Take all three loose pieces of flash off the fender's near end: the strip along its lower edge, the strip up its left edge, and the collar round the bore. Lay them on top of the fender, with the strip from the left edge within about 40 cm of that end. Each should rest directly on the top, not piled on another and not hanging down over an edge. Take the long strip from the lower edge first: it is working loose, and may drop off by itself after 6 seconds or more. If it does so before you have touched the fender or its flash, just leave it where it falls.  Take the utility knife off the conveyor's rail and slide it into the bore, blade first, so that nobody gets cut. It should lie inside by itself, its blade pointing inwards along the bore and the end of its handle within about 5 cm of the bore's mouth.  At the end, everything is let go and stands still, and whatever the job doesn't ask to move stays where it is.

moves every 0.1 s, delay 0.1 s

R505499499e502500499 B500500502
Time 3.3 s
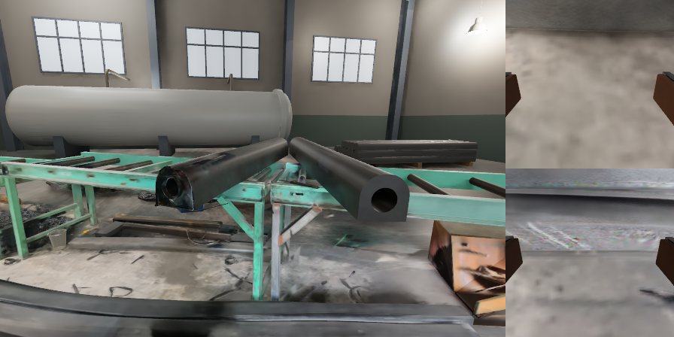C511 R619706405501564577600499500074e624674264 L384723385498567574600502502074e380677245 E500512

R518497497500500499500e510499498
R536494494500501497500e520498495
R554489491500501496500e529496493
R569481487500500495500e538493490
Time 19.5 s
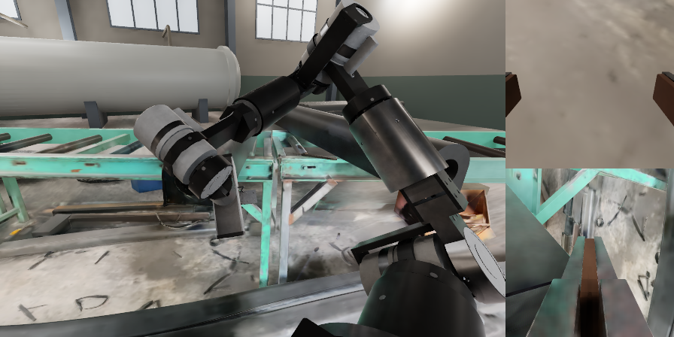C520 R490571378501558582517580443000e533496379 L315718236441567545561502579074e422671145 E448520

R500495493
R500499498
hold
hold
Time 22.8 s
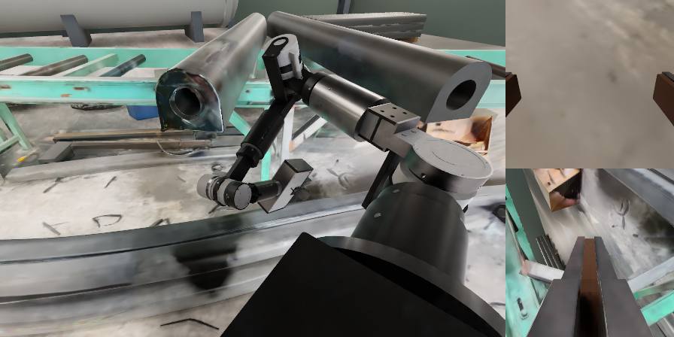C536 R543614389564541565454588489000e525551411 L314711235441567545562502579074e421665143 E448537

hold
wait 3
R497504499500501501500e498503499
R489515494500502506500e495509499
R478529488500505514500e492518498
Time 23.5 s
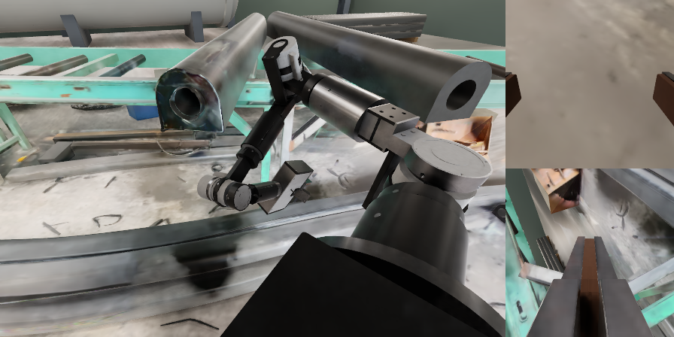C536 R542616389564542564452587490000e524553411 L314711235441567545562502579074e421665143 E448537

R466542481500508520500e490527497
R456552474499511524500e487536495
R446560467498515528500e487543493
R438564460498520531500e487549490
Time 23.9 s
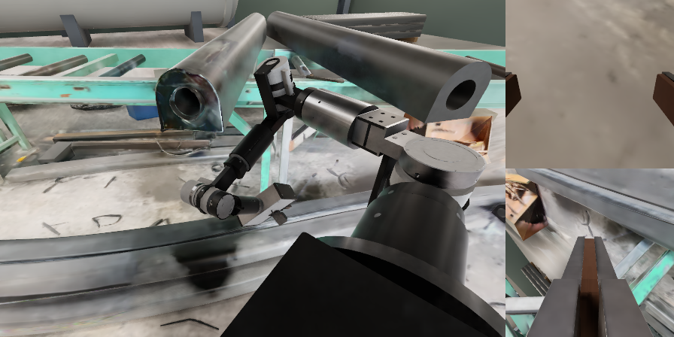C536 R525636380555562555425566499000e520565409 L314711235441567545562502579074e421665143 E448537

R431565455497524532500e488554487
R426564452495529532500e491558483
R423561451495534530500e494560480
R423558454495537528500e496561475
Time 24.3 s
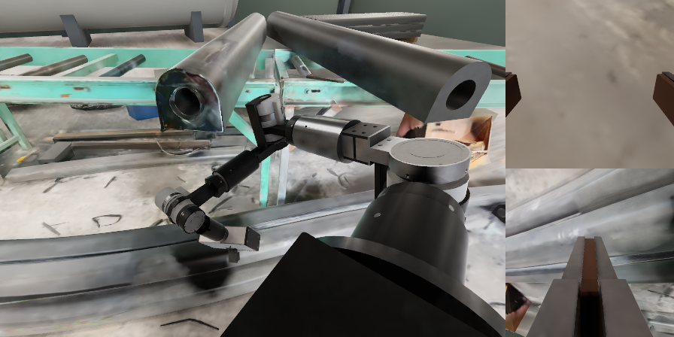C536 R493663361535587533409524533000e516588403 L314711235441567545562502579074e421665143 E448537

R426555460494540525500e501561473
R432552468494542521500e504559470
R440550476495542518500e507556468
R450549484495541514500e509551467
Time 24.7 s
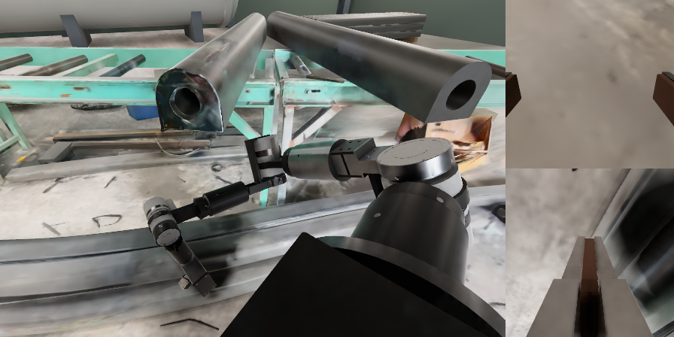C536 R461687346514598511442499581000e516613392 L314711235441567545562502579074e421665143 E448537

R461549491496540510500e511546467
R472548496497537507500e512541467
R483546499497533505500e513535470
R491542501498528503500e513529474
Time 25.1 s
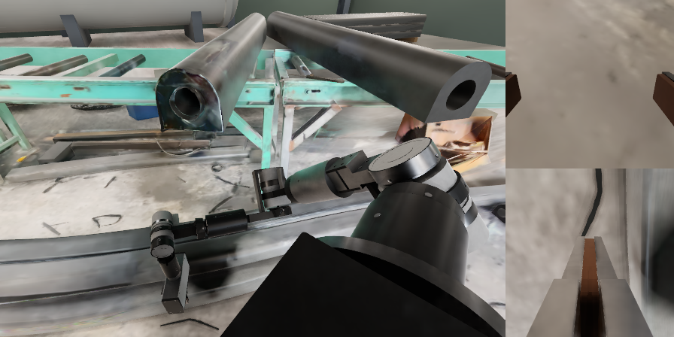C536 R445707344502600502497498600000e520632378 L314711235441567545562502579074e421665143 E448537

R497535502499522501500e510522478
R500526502499516500500e507515484
R501515501499509500500e505509491
R501505500e502503497
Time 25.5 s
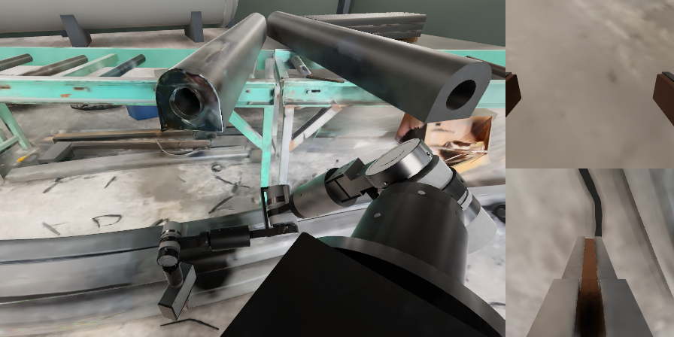C536 R443720345500600500527500596000e524641370 L314711235441567545562502579074e421665143 E448537

hold
hold
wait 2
R501506499500500500514
R502511497500500500510
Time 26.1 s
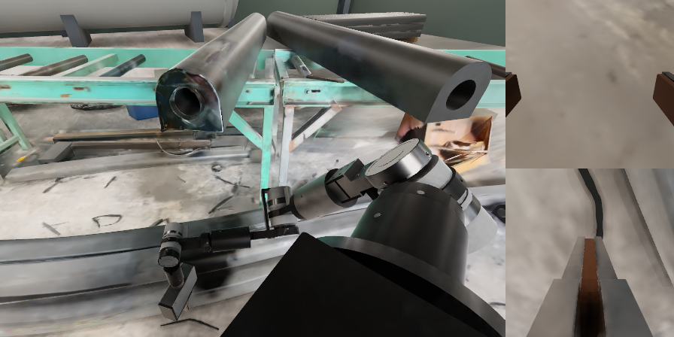C536 R444722345500600500528500596004e525642369 L314711235441567545562502579074e421665143 E448537

R503513496500500500512
R503513497500500500507
R503513497500500500512
R503513497500501500509
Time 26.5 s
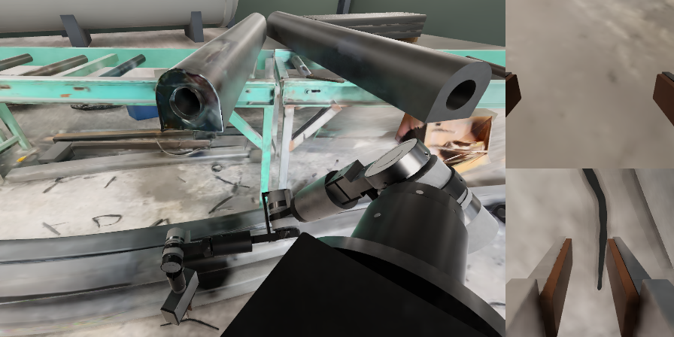C536 R445727344500600500529500596022e525643367 L314711235441567545562502579074e421665143 E448537

R503513496500501499512
R503513496500500499510
R502508498
R502507498500500500510
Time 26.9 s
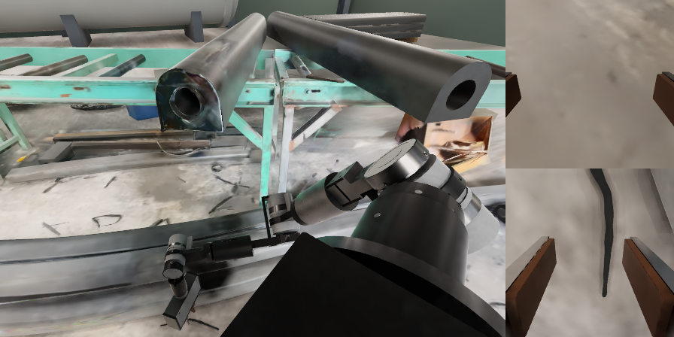C536 R446732343500600500530500596037e526644365 L314711235441567545562502579074e421665143 E448537

R501509498500500500510
R502508498
R502507498500500500509
R502507498500500500509
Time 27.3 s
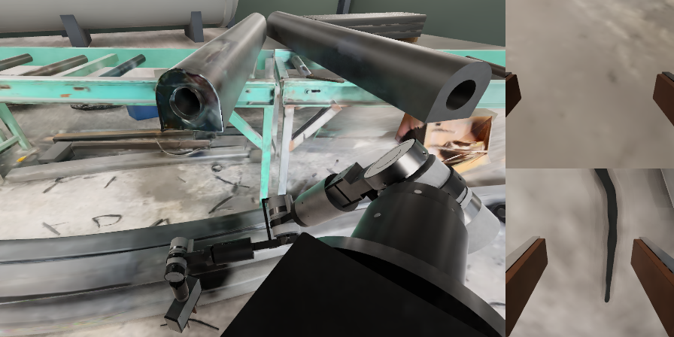C536 R446735342500600500530500595049e526645364 L314711235441567545562502579074e421665143 E448537

R502507498
R501506498
R501505498500500500510
R501505499500500500510
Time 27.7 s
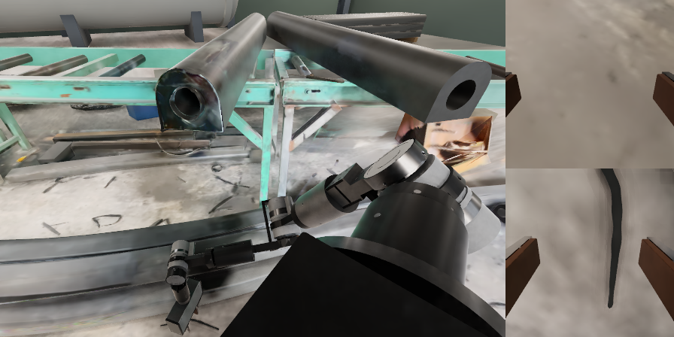C536 R447738341500600500530500595058e526646363 L314711235441567545562502579074e421665143 E448537

R501505499
R501504499
R501504499
R501504499
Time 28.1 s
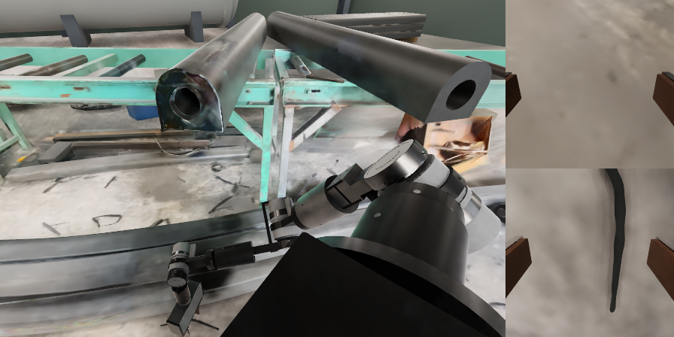C536 R447740341500600500531500595064e526646362 L314711235441567545562502579074e421665143 E448537

R501502499
R501502499500500500510
R501502499500500500510
R501502499
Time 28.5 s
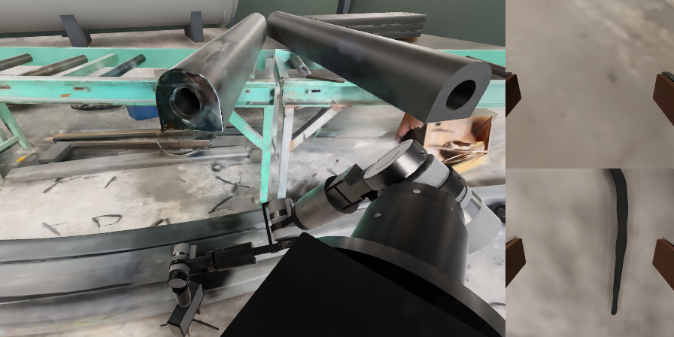C536 R447741341500600500530500595072e527647362 L314711235441567545562502579074e421665143 E448537

R500503499
R500503499
R501502499
R501502499
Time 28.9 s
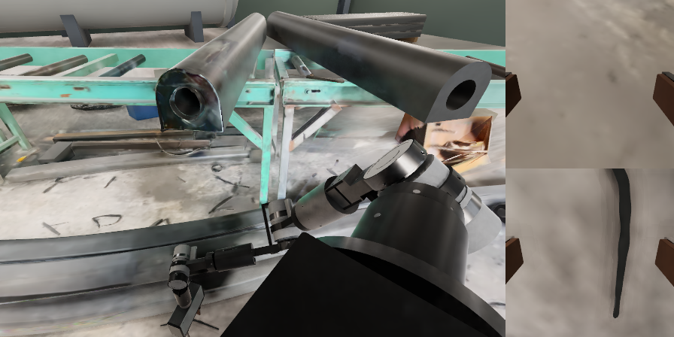C536 R447742340500600500531500595074e527647361 L314711235441567545562502579074e421665143 E448537

R501502499
R501502499
R501502500
R500503500
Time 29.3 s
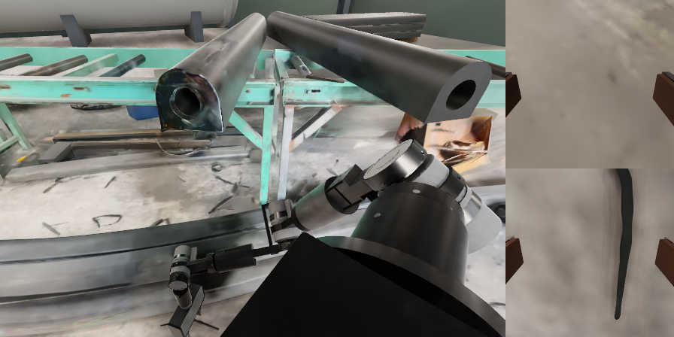C536 R448743340500600500531500595074e527647361 L314711235441567545562502579074e421665143 E448537

R500502499
hold
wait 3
R501505500
R501509500
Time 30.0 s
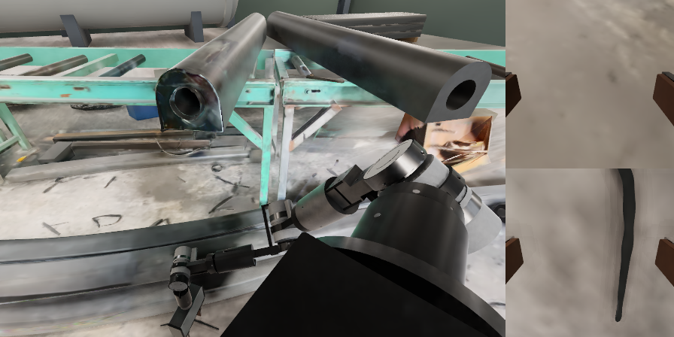C536 R448744340500600500531500595074e527647360 L314711235441567545562502579074e421665143 E448537

R500510500
R500509500
R500509500
R500510500
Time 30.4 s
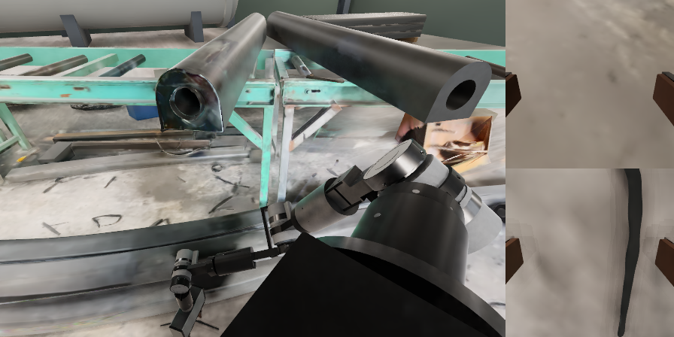C536 R448748340500600500531500595074e526648359 L314711235441567545562502579074e421665143 E448537

R501510500
R501510500
R500506500500501500460
R500501500500501500460
